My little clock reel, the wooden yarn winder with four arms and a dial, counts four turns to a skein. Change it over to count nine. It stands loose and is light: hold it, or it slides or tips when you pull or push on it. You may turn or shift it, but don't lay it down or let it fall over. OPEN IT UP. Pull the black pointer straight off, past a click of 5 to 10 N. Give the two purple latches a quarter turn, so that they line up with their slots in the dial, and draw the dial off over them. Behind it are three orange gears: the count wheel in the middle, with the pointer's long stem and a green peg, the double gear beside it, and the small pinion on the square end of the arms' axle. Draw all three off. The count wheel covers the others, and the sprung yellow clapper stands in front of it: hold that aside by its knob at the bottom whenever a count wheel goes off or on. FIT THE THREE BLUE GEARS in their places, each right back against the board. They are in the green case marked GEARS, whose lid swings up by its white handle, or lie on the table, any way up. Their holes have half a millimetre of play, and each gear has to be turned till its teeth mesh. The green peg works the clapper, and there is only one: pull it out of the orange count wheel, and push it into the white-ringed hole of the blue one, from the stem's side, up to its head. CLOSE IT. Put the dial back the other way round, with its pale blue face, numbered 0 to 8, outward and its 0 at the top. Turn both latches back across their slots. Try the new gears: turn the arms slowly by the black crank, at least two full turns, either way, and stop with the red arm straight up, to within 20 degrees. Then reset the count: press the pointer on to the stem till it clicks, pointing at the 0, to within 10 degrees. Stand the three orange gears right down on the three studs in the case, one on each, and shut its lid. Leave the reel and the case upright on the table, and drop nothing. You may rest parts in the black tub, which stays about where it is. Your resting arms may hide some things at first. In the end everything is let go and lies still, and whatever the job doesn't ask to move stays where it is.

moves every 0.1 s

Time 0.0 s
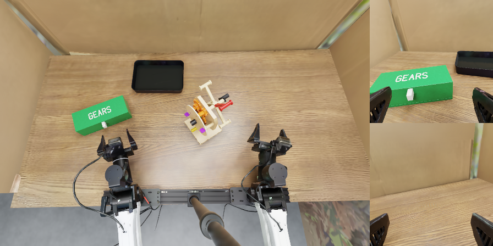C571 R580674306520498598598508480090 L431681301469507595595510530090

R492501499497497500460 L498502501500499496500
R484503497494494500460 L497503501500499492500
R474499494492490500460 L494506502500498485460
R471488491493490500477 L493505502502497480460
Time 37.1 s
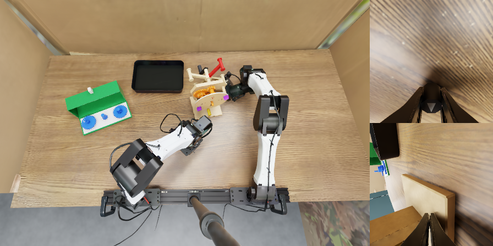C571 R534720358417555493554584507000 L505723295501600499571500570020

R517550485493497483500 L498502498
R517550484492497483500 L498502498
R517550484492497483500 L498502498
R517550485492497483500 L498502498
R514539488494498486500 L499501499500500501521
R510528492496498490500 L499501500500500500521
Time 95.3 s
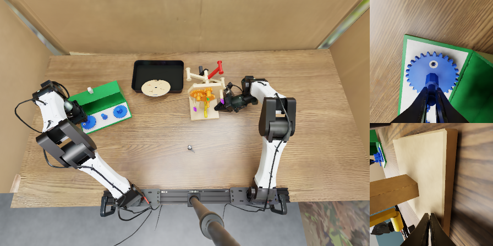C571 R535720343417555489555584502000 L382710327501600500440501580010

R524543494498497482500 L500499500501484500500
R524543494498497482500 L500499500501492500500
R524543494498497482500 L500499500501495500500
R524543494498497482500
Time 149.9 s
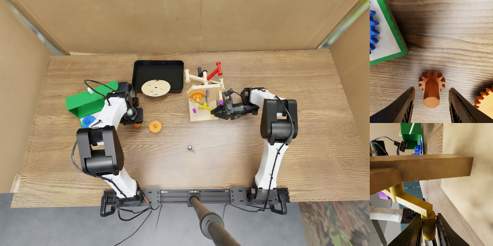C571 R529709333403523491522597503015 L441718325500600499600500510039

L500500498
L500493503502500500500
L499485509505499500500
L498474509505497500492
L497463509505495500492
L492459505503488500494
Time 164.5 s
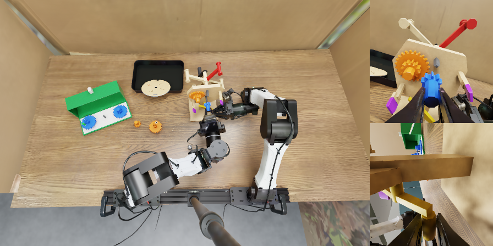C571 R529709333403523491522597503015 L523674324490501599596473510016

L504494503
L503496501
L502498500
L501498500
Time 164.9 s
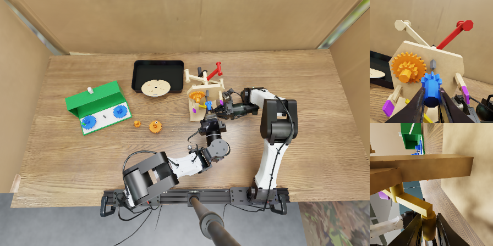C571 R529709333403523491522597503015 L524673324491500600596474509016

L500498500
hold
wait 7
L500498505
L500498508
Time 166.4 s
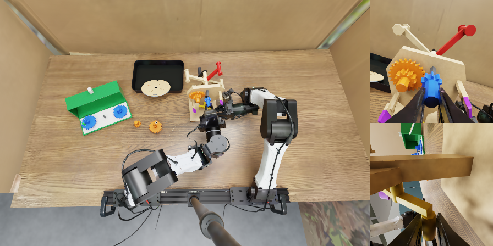C571 R529709333403523491522597503015 L524671328490500600596473509015

L503504507
L503505507
L503506506
L503508503
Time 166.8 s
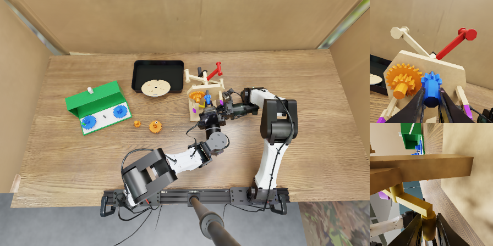C571 R529709333403523491522597503015 L523670330491499600596472509015

L503509501
L503509501
L503509501
L503509501
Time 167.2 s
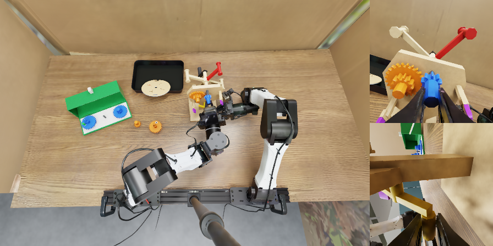C571 R529709333403523491522597503015 L524671330491500600596473509015

L502507501
L501505500
L501502500
hold
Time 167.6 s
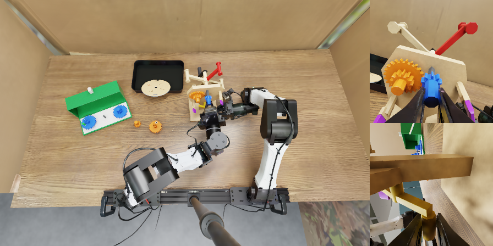C571 R529709333403523491522597503015 L524673330491500600596473508015

hold
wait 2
L500499503
L500499506500500501490
L499500507
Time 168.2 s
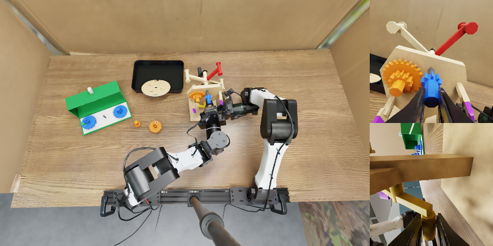C571 R529709333403523491522597503015 L524672331491500600596473508015

L499500508
L499501509
L500500509
L499500509
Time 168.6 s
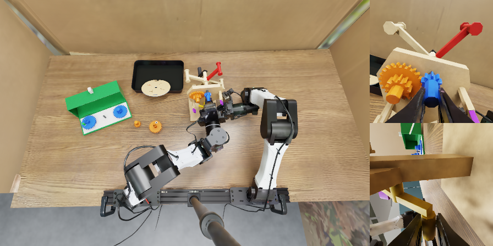C571 R529709333403523491522597503015 L524673334491500600596473509015

L500500509
L500500508
L500501508
L500501508
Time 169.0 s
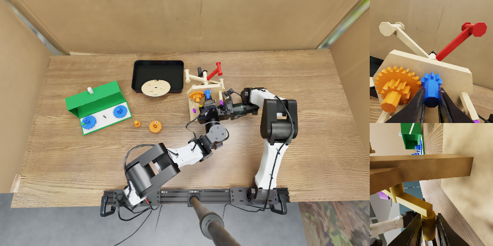C571 R529709333403523491522597503015 L524672336491500600596473509015

L500501508
L500500507
L500501506
L500500500500500500490
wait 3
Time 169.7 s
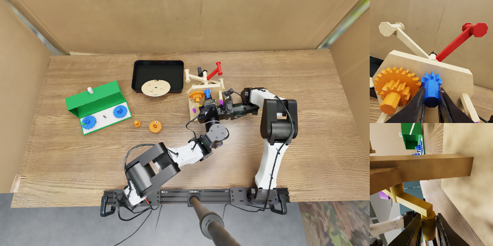C571 R529709333403522491522597503015 L523672337490500600596473509016

L500500500500500500517
L500500500500500500517
L500500500500500500512
hold
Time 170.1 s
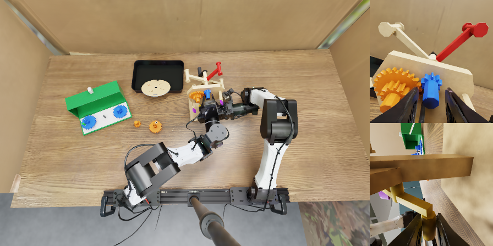C571 R529709333403522491522597503015 L524672337491500600596473509031

L500500493
L501500486
L501501474500500501506
L500502462500500502506
L488508460499499508500
L477508466499498512500
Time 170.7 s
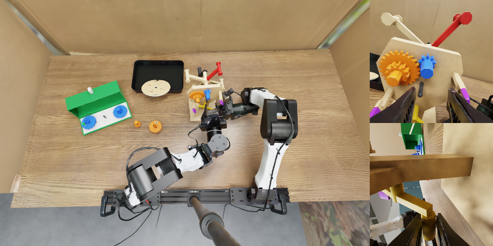C571 R529709333403522491522597503015 L525676328494500600597476506036

L472504474499497513500
L474503481499497514500
L477501486499498513500
L479501489499498512500
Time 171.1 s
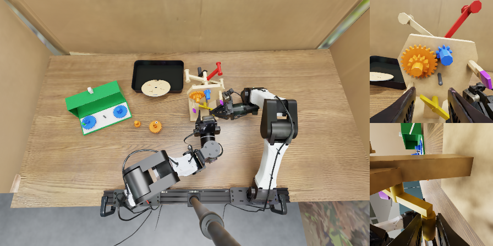C571 R529709333403522491522597503015 L520679324493501600599488507036

L481499491500499509500
L485496495500499506500
L488495499500499504500
L488494502500499503500
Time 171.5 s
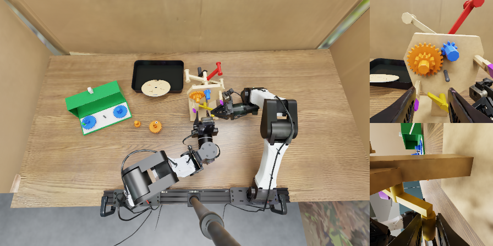C571 R529709333403522491522597503015 L517680324493501600600495507036

L488495504
L490495505
L492495502
L494495499
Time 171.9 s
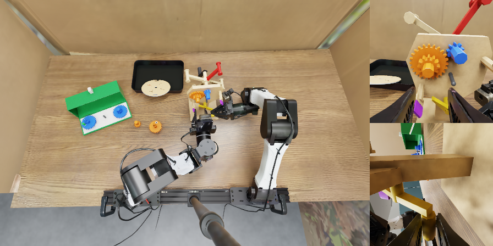C571 R529709333403522491522597503015 L515680326492501600600496508036

L495494497
L494495497
L494494497
L494496497
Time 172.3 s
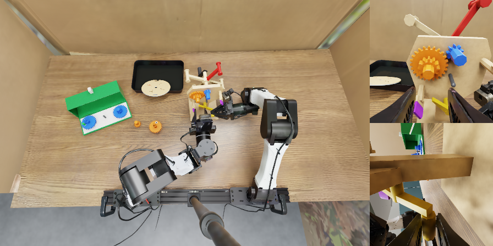C571 R529709333403522491522597503015 L515679326493501600600496507036

L496498498
L497500499
hold
hold
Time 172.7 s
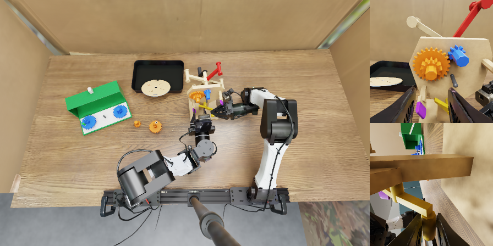C571 R529709333403522491522597503015 L514679325493501600600497507036

hold
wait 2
L499500508501499495500
L498500514501498491500
L500500514501499490500
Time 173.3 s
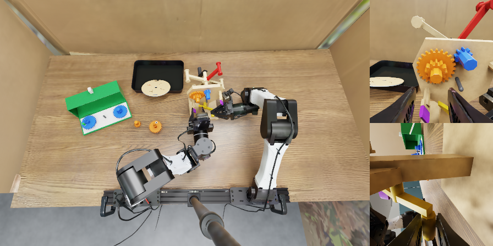C571 R529709333403522491522597503015 L513679327491501600599495509036

L505500514501500492500
L508499515501501493500
L508499515501501495500
L508502514501501496500
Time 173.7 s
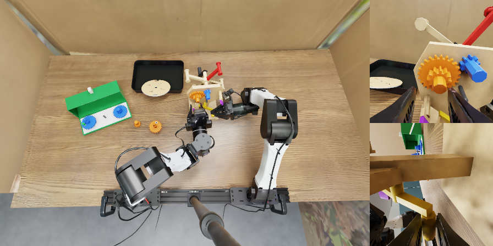C571 R529709333403522491522597503015 L511678331490501599599490510036

L509503513500501497500
L509504514
L509503514501502497500
L509504511501502497500
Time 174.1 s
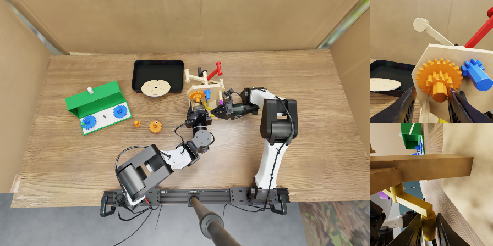C571 R529709333403522491522597503015 L511678333490501599599489510036

L509504508
L509503506
L509502506501501498492
L508502505501500498492
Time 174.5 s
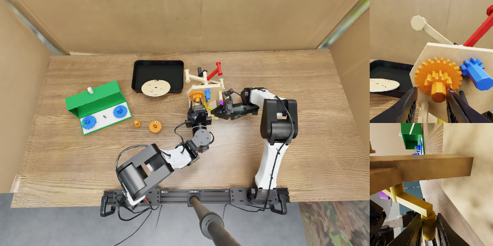C571 R529709333403522491522597503015 L512678334491501600599489509031

L508502505500500498484
L505503503500500498484
L503501502500500498485
L501502501500499500489
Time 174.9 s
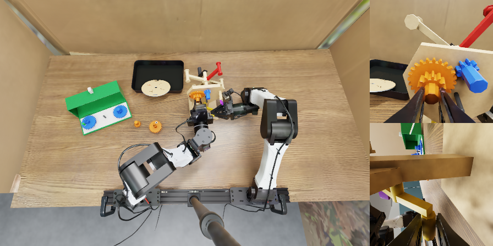C571 R529709333403522491522597503015 L513678335492500600599487508017

L500502501500499500490
L500502500500499500493
L500502500
L500502500
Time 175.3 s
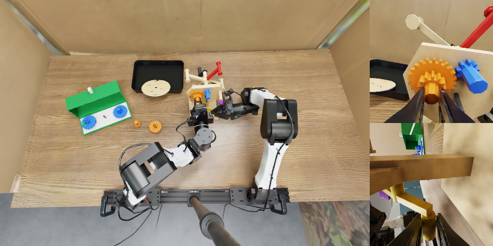C571 R529708333403522491522598503015 L513678335491500600599486509016

L500502500
L500502499
L500502499
L500502499
L500502500
L500502500
L500502500
L501502495
L501502491
L501502483
L501502477
